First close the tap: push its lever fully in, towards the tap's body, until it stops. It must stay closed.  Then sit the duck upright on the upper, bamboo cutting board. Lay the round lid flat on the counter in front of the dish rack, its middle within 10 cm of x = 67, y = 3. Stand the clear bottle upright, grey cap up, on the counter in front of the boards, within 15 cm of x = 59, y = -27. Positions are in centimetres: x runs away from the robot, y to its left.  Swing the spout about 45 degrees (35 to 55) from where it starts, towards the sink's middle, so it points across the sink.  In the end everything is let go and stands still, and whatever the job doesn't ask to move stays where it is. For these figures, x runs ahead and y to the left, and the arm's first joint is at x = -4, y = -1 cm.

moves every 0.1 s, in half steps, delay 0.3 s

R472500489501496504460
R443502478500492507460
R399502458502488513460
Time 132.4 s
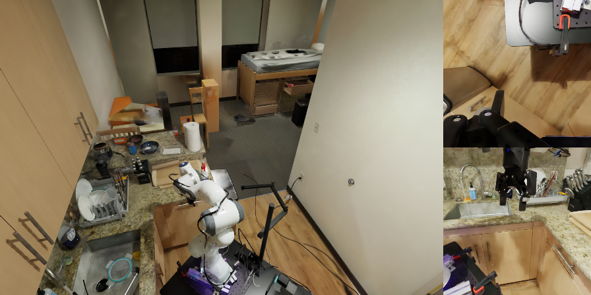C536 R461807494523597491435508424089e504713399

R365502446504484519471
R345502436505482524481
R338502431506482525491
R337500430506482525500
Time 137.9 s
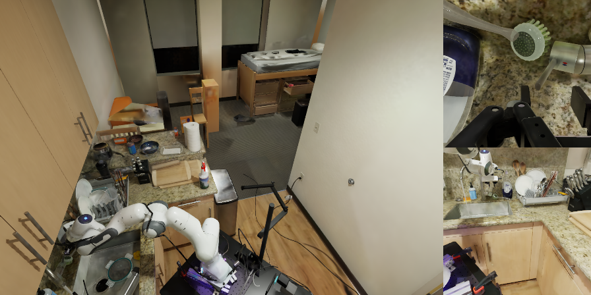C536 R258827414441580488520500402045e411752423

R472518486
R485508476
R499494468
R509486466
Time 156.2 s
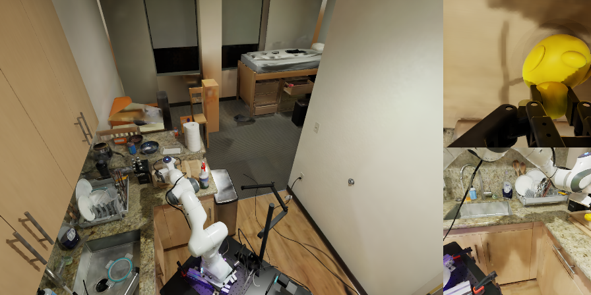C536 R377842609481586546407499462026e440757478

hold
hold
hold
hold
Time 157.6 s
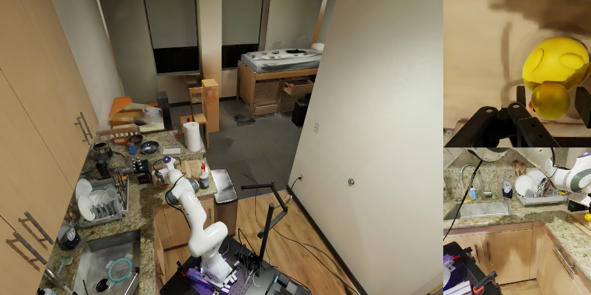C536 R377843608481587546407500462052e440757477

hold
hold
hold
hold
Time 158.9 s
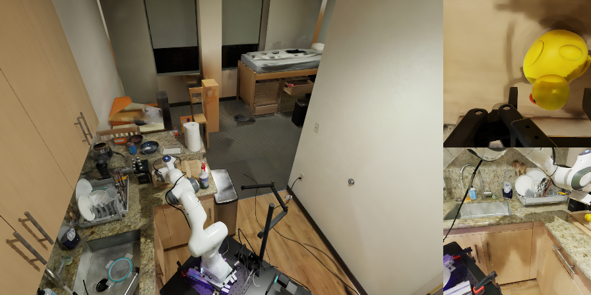C536 R376839609481586546407500462070e440755476

R501492294489480486500
R506508288490478483500
R510510290491478484500
R511506294493478488500
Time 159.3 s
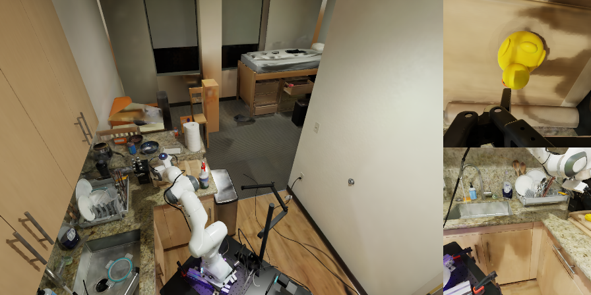C536 R371827594479588543410499457077e442742467

R512504299494480489500
R510502303496480491500
R508502304496480491500
R505502306496480491500
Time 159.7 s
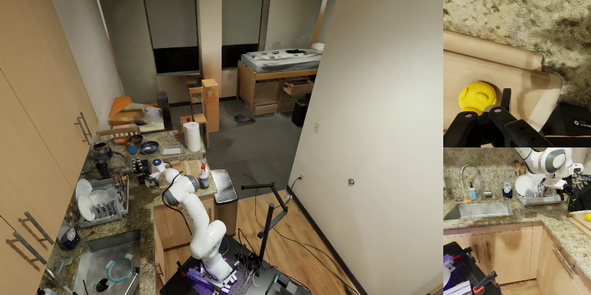C536 R367829565481592534416502446077e444729454

R497504310496480491500
R490504313496480491500
R479508316493480490500
R472508319493480490500
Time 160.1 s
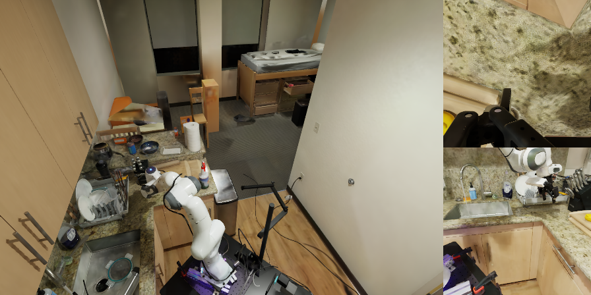C536 R364830538483595528422504437077e449721443

R460510327493480490500
R452512333494480489500
R441514342494480489500
R432518349494480489500
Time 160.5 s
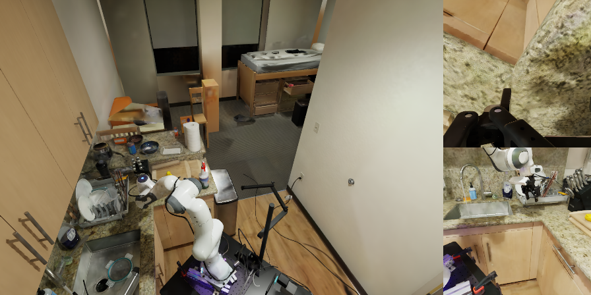C536 R357832511484596521430504429077e452717435

R418518361494480489500
R404520372494480489500
R390526380493482488500
R380534383493482488500
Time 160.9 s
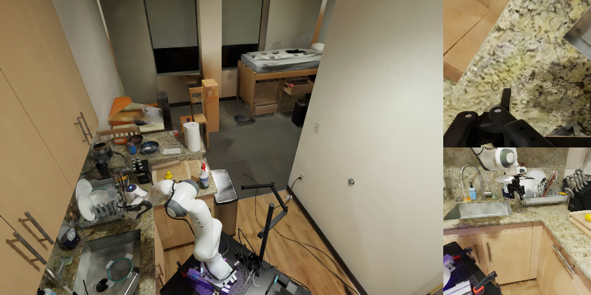C536 R347833485487598515439504421077e450717430

R374538382492484489500e401562504
R368540381492484489500e396572505
R368540381492484489500
R368538387492482489500
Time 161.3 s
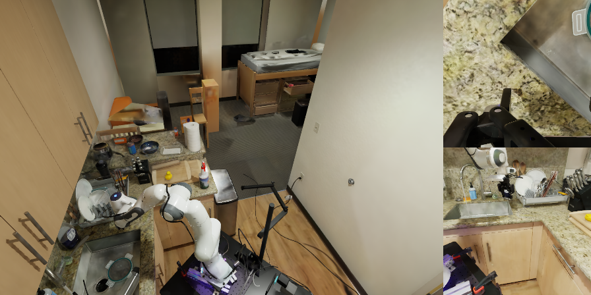C536 R332835465491599510449504414077e442720427

R371556394493484490500
R373572398493484490500
R393596418497488492500
R410614437498490494500
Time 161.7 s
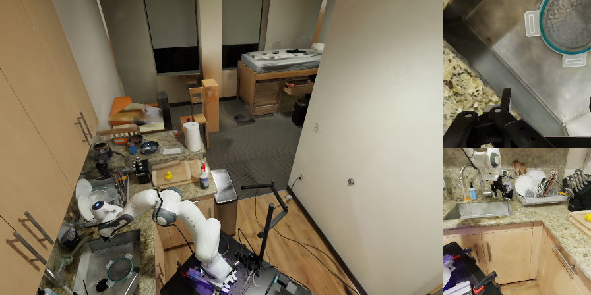C536 R315839445495600503459501409077e429730427

R434628462499494496500
R453632480
R466634495
R473632500
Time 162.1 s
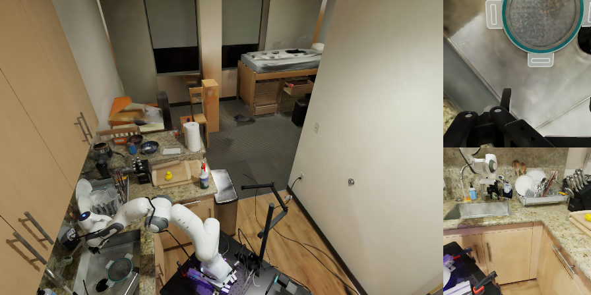C536 R303851431499600499465499406077e416744426

R474612502505498504500
R477594502506498505500
R478558504506498505500
R478532504506496505500
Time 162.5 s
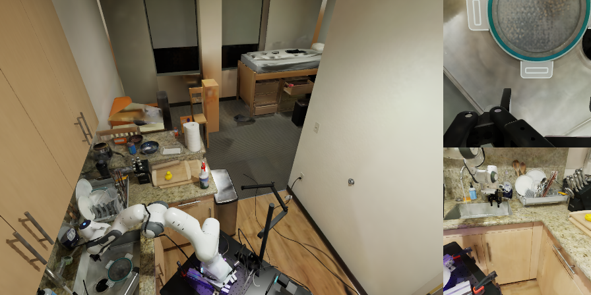C536 R300869429502600497465498406077e409756426

R481512504506496505500
R484506505506496505500
R488506504506496505500
R490510503508496504500
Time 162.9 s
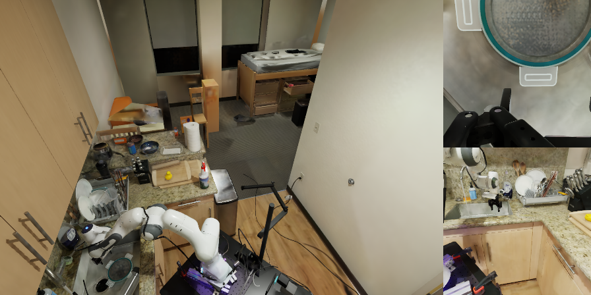C536 R299878429502600497465498406077e407762426

R491510502505498504500
R494510502
R496506505
R498502507
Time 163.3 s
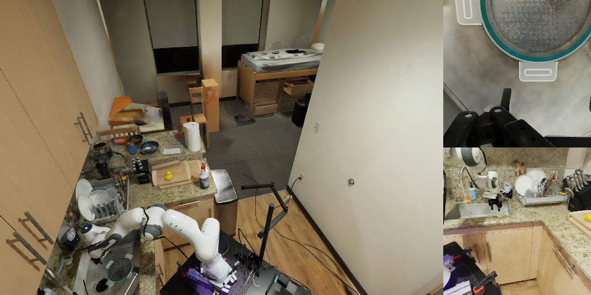C536 R298878429501600498466499406077e406762426

R498500504
hold
hold
hold
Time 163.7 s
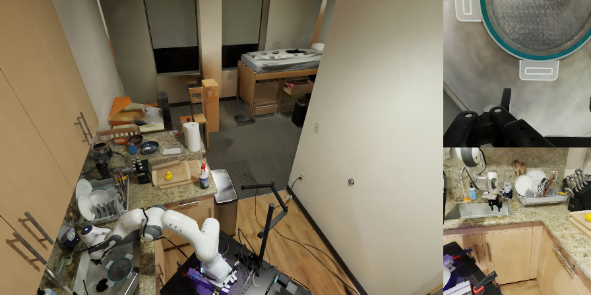C536 R298879429500600499467499406077e406763425

hold
hold
hold
hold
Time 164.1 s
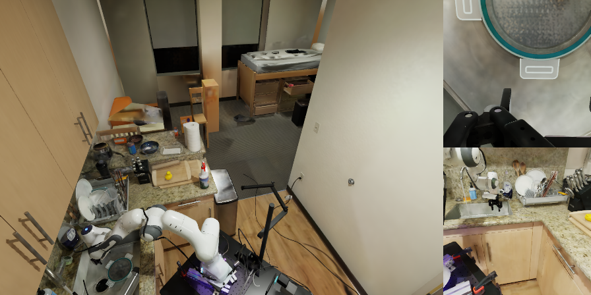C536 R297879429500600499466499406077e406763425

R500526500
R498550501
R497580502500498500500
R492600503
R490594503
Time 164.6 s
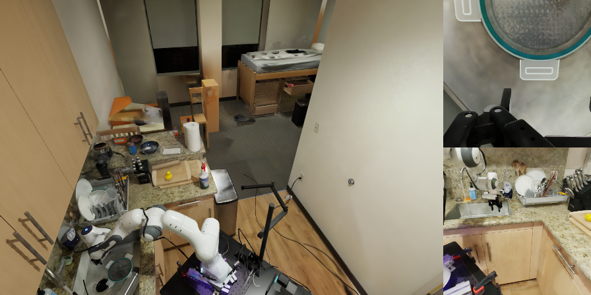C536 R298880429500600499466500406077e406764425

R487580502
R486558501
R486540501
R488532501
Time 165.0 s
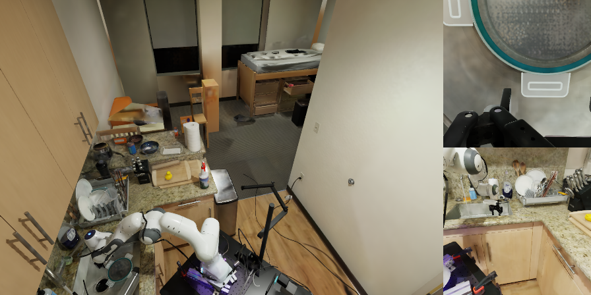C536 R298893429501600499466500406077e404772426

R490528503
R492520503
R492512503
R494504502
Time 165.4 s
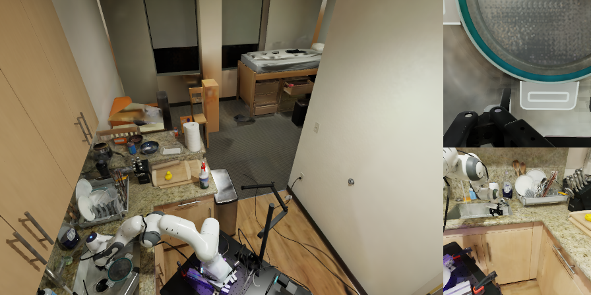C536 R298901429501600499466500406077e402778425

R494500502
R494498502
R497498502
hold
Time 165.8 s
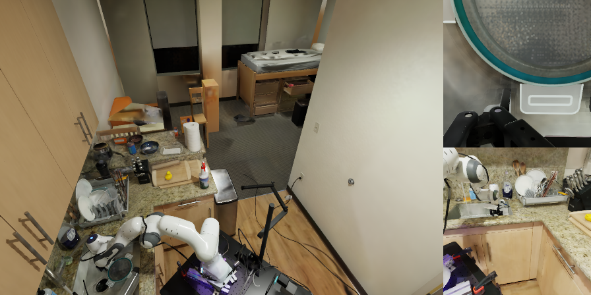C536 R297903429501600499466500406077e402781425

hold
hold
hold
R500500500500498500460
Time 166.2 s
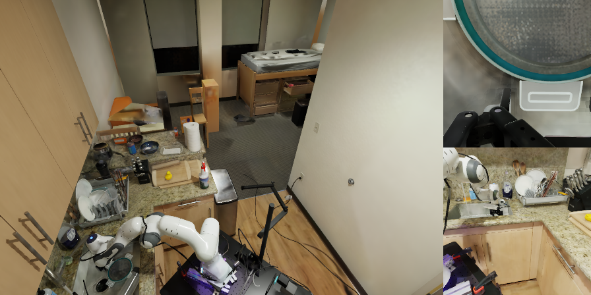C536 R297903430500600500466500406077e402781425

R500500500500498500460
R500500500500498500460
R500500500500500500460
R502502499500500500460
R502502499500500500460
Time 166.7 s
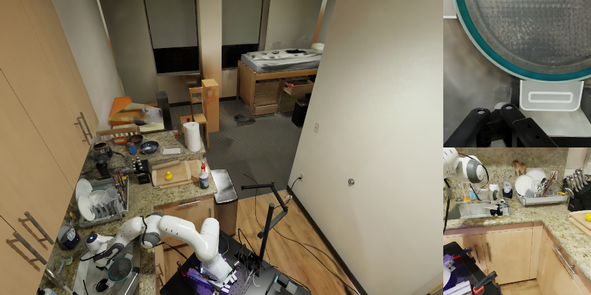C536 R296903430500600500467500406058e402781425

R502502499500500500460
hold
hold
hold
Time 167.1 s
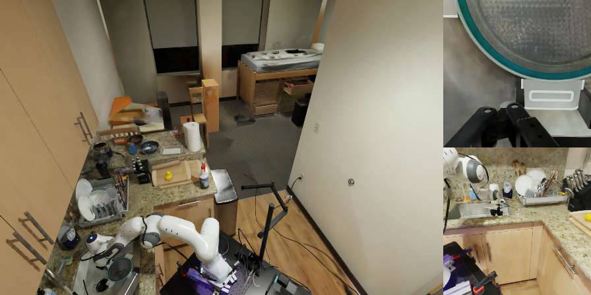C536 R296902430500600500468500405054e402780425

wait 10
R504472499
R506442498
R513404498
R520370497
R534336499
R550316500
R570304500500502493490
R586298501498504491490
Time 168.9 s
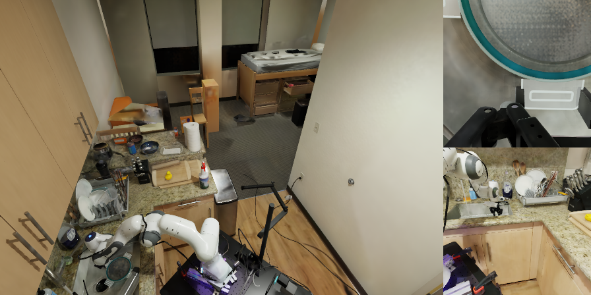C536 R295894429498600500468499405054e403774425

R594298499497504492490
R600298497496504491490
R601302494494504492490
R600302490494504492490
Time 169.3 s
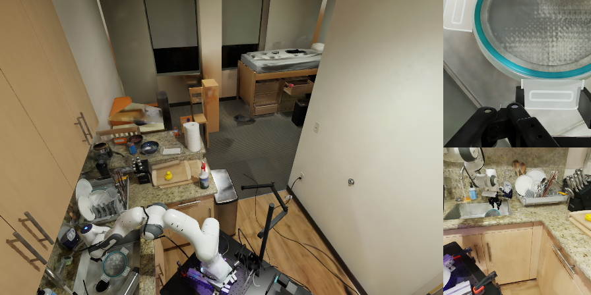C536 R298870430496600502469501405054e409756425

R601306494492506493490
R603310500494506495490
R614332529494514495490
R625352554494522495490
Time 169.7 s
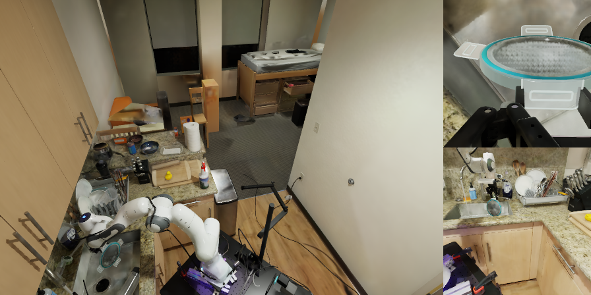C536 R306843431497600503468502405054e421737424

R636392588494534495490
R640422610494544495490
R641448622492548496490
R640460623493552498490
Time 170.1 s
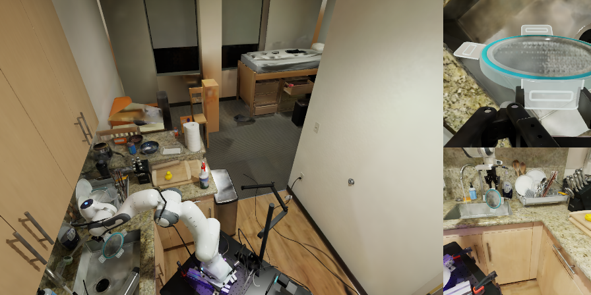C536 R317820437498600503462502408054e435725424

R630466623493552498490
R618468624494554499490
R595474626494554502490
R576482631494556502490
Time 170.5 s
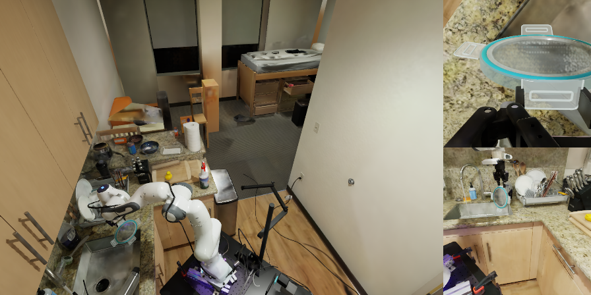C536 R335814459500600503442502419054e447718427

R547492632494554502490
R522500636494554502490
R492508639494552502490
R468516644495550504490
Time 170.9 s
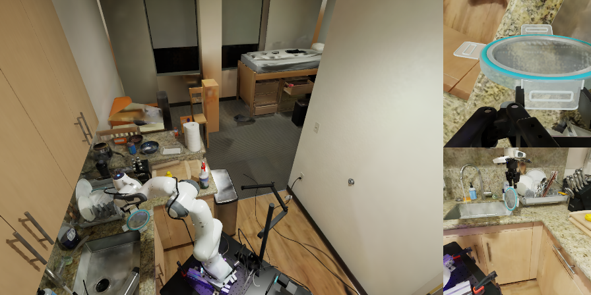C536 R349812483501600503423503436054e452716430

R454522645495544504490
R448524644495540504490
R443528638497528502490
R443530630498518501490
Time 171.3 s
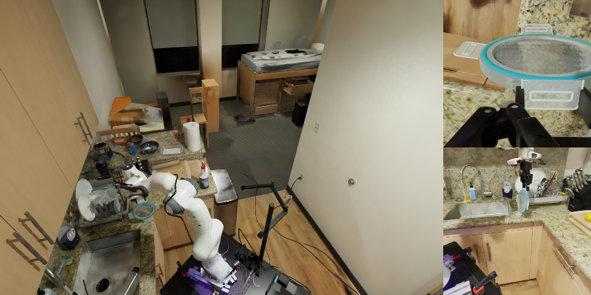C536 R352815505500600503410502457054e448720437

R443540620500512503490
R444548615501506502490
R448560604502504503490
R452568599502502503490
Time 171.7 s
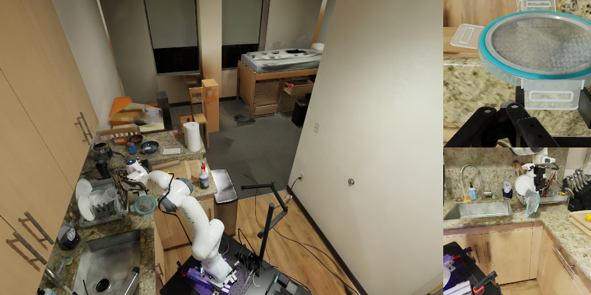C536 R347821527499600506405501470054e437730447

R455574586502500506490
R457578580503498508490
R461576564503498508490
R465574554503500508490
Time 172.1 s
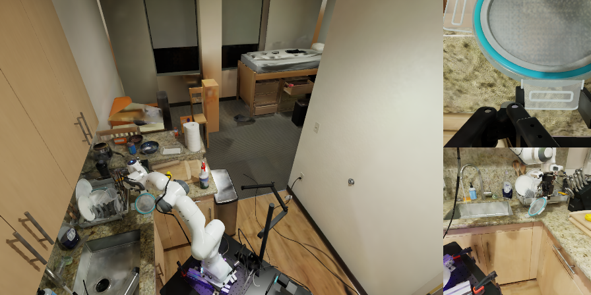C536 R342832542500600509404503472054e429743456

R472560539503500508490
R476548531500500507490
R480534523499500506490
R482526519499500506490
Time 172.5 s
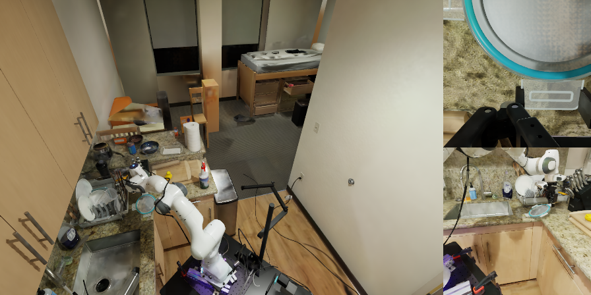C536 R339847551499599513404503472054e425754461

R485524516499500506490
R486526515499500506490
R488526514498500507490
R488526514498502507490
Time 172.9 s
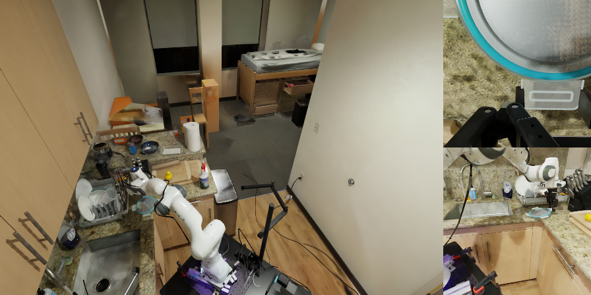C536 R337855553498599515404503471054e423760463

R490514513496502505490
R490502510496502505490
R490492507496502505490
R491492504495502504490
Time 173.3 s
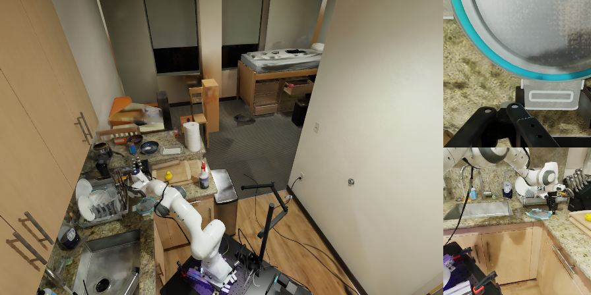C536 R337861554498599516404503471054e422763464

R492494503495502504490
R492494503495502504490
R494494502495502504490
R498496501
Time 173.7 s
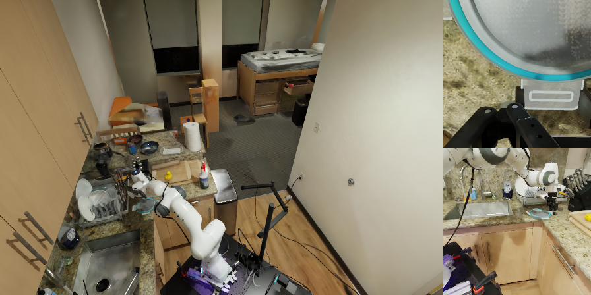C536 R336862555497599517404502471054e422764464

R500494497
R501494494
R499496496
R499498496
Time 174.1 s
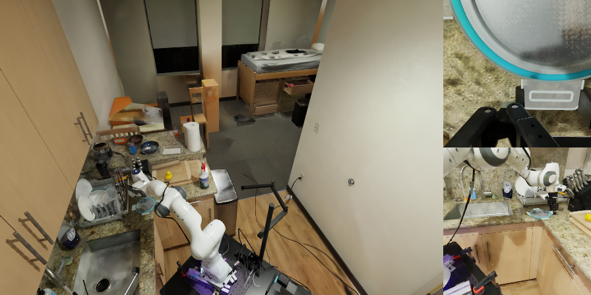C536 R336861556496599516404500472054e422765465

hold
hold
hold
hold
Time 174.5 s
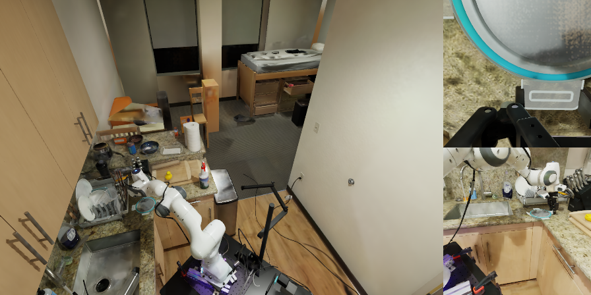C536 R335861556496599515404500472054e422766465

R502500499500500500516
R502500499500500500516
R502500499500500500516
R502500499500500500509
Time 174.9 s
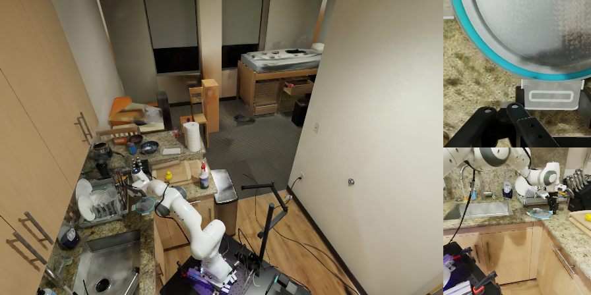C536 R335861556496599515404500472054e422766465

hold
hold
hold
hold
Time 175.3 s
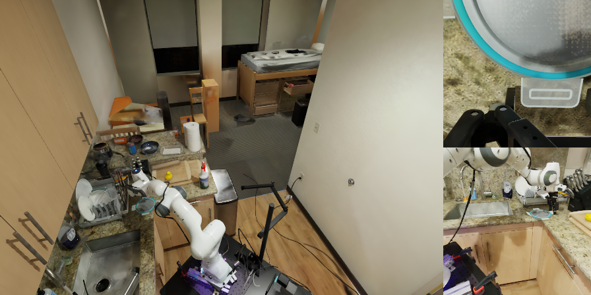C536 R335861556496599515404500472070e422766465

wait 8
R501468494500500500519
R503440490500500500519
R512400466499502498516
R523372440498504494505
R540386393493510488500
R555410356491516482500
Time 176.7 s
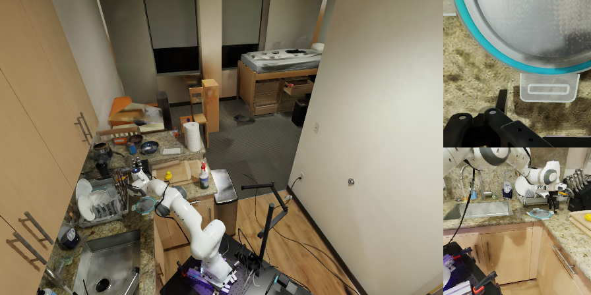C536 R335858556495599515404499472086e422763464

R570446333492522476500
R582470326492524473500
R586484325494526472500
R587486330494526472500
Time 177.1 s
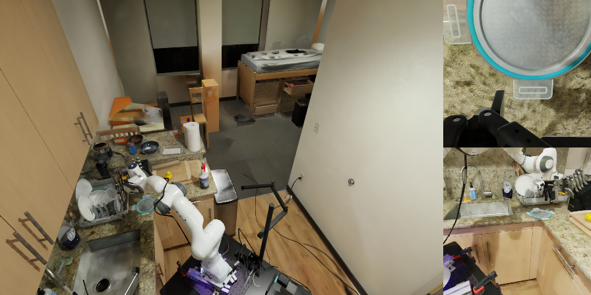C536 R336842542497599511403500475089e425749457

R578488331494528472500
R569486336495528474500
R555490336497528472500
R544492339498526474500
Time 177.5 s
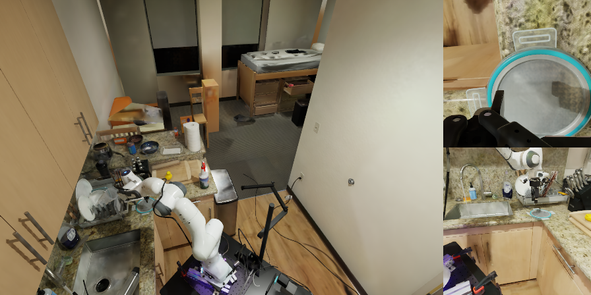C536 R344840515510599503402510484089e429736445

R530498340498526474500
R517502340496526475500
R504506342496528475500
R493510340495528476500
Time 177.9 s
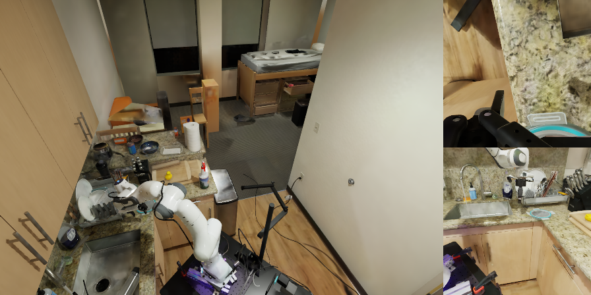C536 R350840488522597495403522494089e431730436

R481512342494530479500
R472518343494530479500
R465524346495528476500
R459526348495528476500
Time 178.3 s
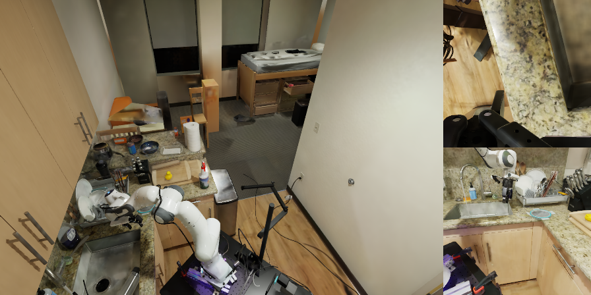C536 R351842462533594488406534502089e430729430

R451534352495528476500
R448542354495528476500
R452564379496524478500
R456582401498522481500
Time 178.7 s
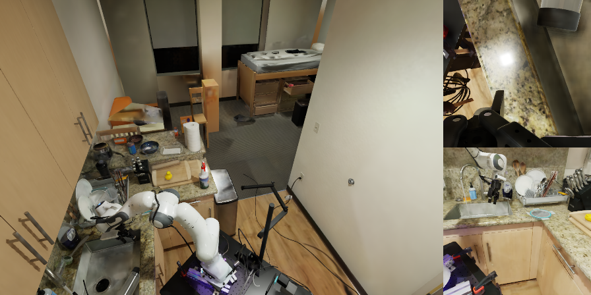C536 R349844435540589479410543510089e426732425

R463604438499516486500
R468616464502514489500
R469606488502512493500
R469592498505510496500
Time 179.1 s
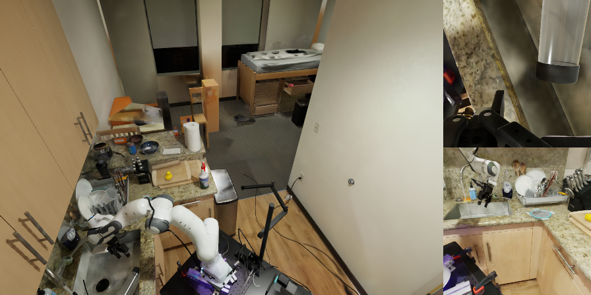C536 R345852415546584472416552515089e419739422

R470558503504508499500
R468532504506508501500
R470514503504508502500
R471506504504506502500
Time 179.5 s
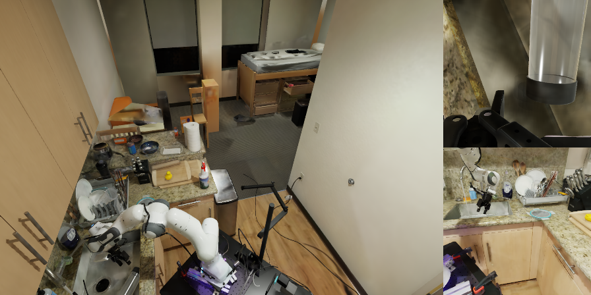C536 R345867411549581470419556517089e413748422

R474506505506506501500
R478508504506506501500
R482510503506506501500
R488510504
